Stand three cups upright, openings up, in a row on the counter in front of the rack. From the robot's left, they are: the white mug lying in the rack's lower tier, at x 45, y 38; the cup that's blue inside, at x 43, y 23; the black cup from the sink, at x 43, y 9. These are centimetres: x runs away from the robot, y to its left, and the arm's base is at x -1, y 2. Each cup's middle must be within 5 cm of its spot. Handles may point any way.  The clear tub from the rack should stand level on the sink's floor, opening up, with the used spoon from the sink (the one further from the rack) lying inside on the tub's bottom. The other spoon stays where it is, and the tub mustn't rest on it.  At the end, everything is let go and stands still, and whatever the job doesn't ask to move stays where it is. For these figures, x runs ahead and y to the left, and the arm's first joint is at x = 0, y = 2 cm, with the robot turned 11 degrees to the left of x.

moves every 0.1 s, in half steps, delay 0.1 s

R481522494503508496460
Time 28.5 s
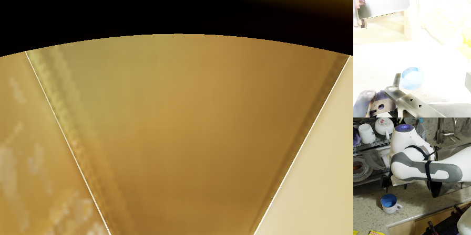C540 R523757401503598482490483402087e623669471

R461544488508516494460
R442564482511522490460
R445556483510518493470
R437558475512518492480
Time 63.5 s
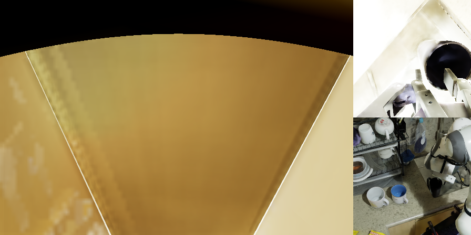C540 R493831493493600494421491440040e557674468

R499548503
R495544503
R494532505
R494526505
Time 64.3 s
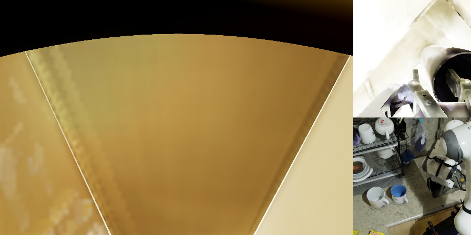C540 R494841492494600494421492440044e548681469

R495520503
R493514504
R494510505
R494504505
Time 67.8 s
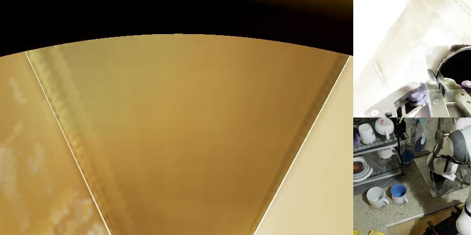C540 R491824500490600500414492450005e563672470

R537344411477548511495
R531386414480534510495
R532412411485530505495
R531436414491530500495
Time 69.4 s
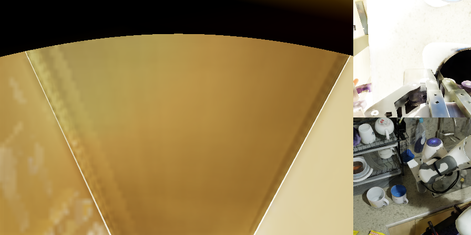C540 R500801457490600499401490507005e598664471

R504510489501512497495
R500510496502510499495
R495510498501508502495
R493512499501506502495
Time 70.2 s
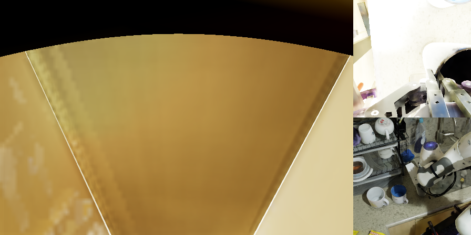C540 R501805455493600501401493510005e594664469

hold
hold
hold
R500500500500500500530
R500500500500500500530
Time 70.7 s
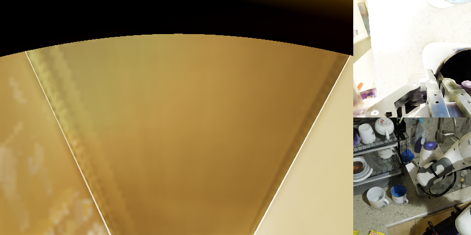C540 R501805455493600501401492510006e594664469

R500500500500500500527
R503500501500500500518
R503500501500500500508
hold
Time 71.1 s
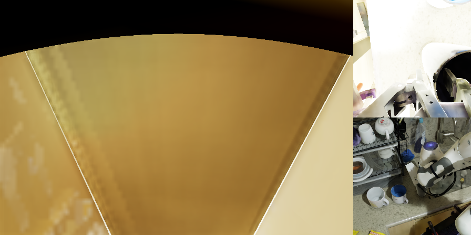C540 R501805455492600501401492510035e594664469

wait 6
R504474500
R506446499
R507422514501494497500
R505406529502486495500
R499424556501482493500
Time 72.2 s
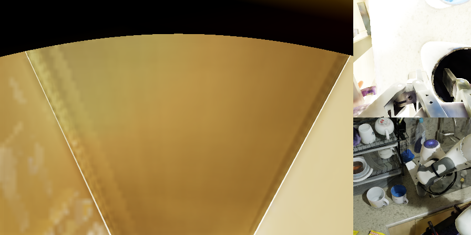C540 R501800456492600501401492509035e598664470

R494450579502480490500
R491478596503478488500
R488504604504478485500
R486520603504478485500
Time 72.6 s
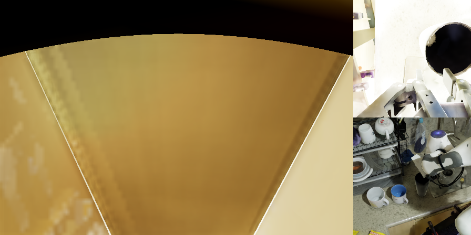C540 R501793466494600499400494499035e604665473

R481532603506480484500
R484528577506484486500
R482536573506484486500
R482544573506482486500
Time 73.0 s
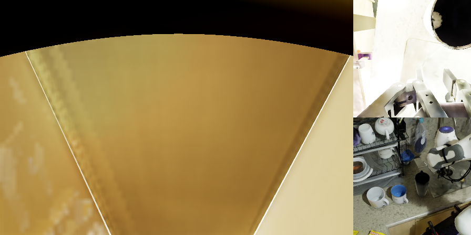C540 R499796478499600499401499490035e599665474

R480552583506480484500
R481542570505486487500
R477550571505484488500
R477556571504482489500
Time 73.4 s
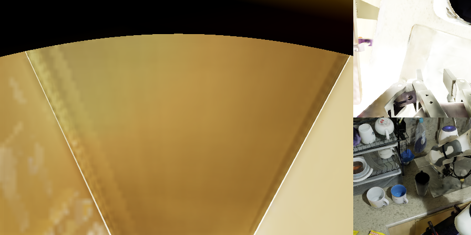C540 R499802487504600499402504481035e590665474

R475566577503480488500
R479554562502486490500
R477558562502486490500
R476564565500482491500
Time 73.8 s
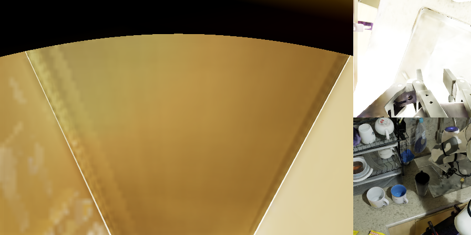C540 R498809496509600500404508473035e579667474

R477570571499480489500
R478558560500486491500
R478560564498484492500
R477562567498482492500
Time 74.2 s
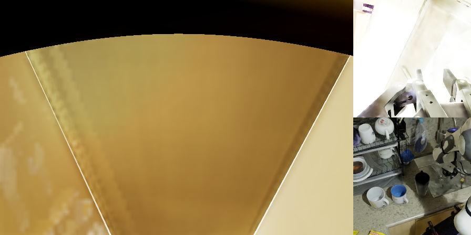C540 R497817504512599500407512465035e568670475

R477568576496480493500
R479556562497484495500
R479558562497484495500
R477560562495482494500
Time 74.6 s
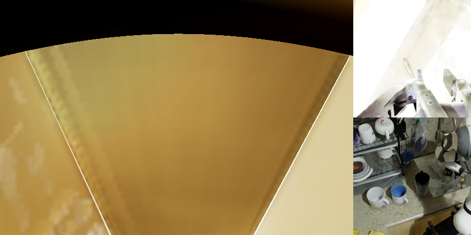C540 R496824513515599499411513457035e558674476

R474566570493480495500
R476554556494484496500
R478558560494484496500
R477562562491482495500
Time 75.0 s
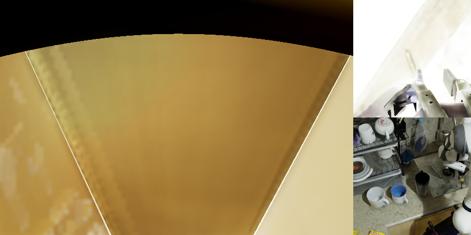C540 R496831522517599498415514448035e550680480

R474568570489480496500
R478556555492484497500
R479562557489484496500
R479562553488482495500
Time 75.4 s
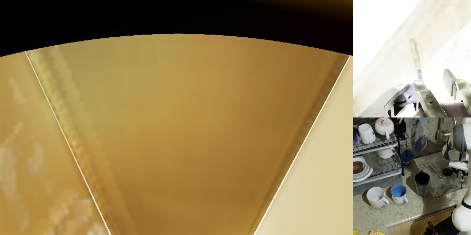C540 R495839531518598496421513441035e544686486

R478564551487482495500
R480558545487484495500
R483556533487486495500
R484550521487488495500
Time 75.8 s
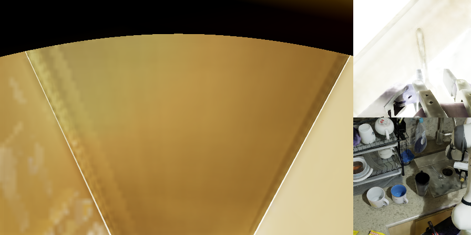C540 R494846539520598494426511433035e539693492

R484544512489490496500
R484538508489492496500
R487532504492494497500
R486528503492494497500
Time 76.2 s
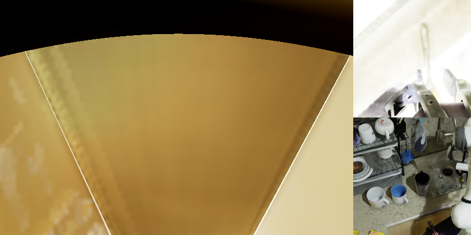C540 R493852541521597492430509429035e537698496

R488526503492496497500
R488524503492496497500
R490524503492496497500
R490518503492498497500
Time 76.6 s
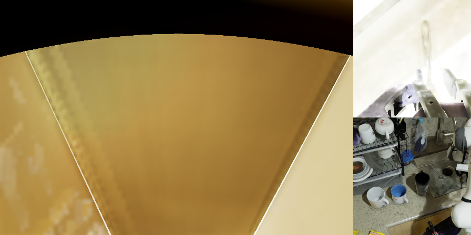C540 R493855542522597491433508427035e535701498

R491512500495500498500
R490508498
R489506496
R489504496
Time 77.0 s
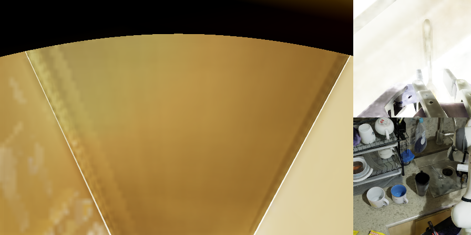C540 R493856543522597491433508426035e535702499

R489504496
R492504497
R496504500
R498504501
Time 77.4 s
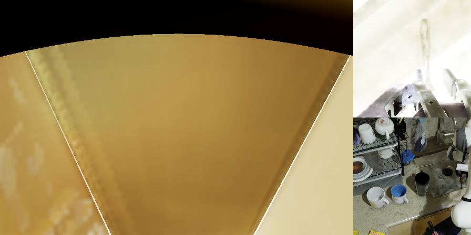C540 R492856542522597489433507426035e535703499

hold
hold
hold
hold
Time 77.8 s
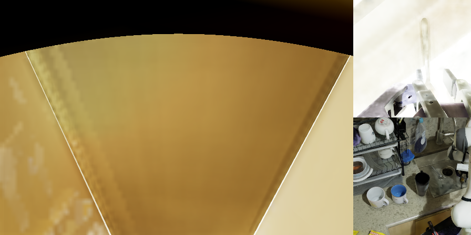C540 R492857543523597489433507426035e534704500

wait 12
R502526499500496500500
R502550499500494500500
R501564502500492500500
R498572505500490500500
R493570512501490502500
R490564516502490504500
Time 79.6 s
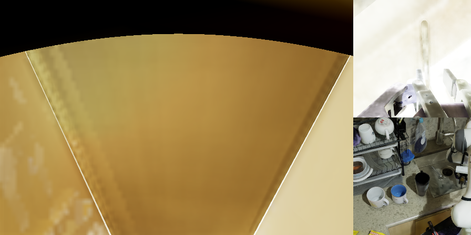C540 R493863541524596488434507425035e532707500

R488554517502492504500
R490542516502492504500
R490536516502492504500
R489534514503494505500
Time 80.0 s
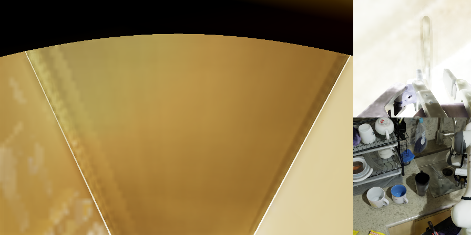C540 R493869541525596488435508424035e530712502

R491534513503494505500
R493536512502494504500
R493534512500494504500
R493528512500494504500
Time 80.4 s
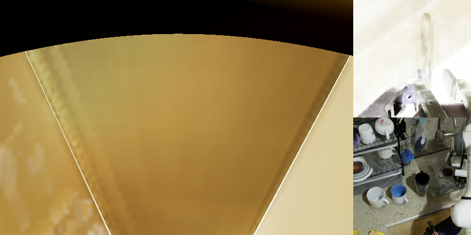C540 R493871541525596488435507424035e530714502

R492524515502494504500
R494518514502494504500
R493516512502494504500
R493516512502494504500
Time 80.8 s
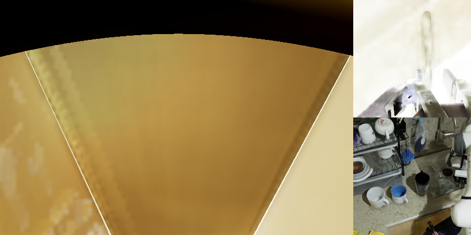C540 R493873541525596488435507424035e529715503

R495514512502494504500
R496514511502496504500
R497510508
R498506505
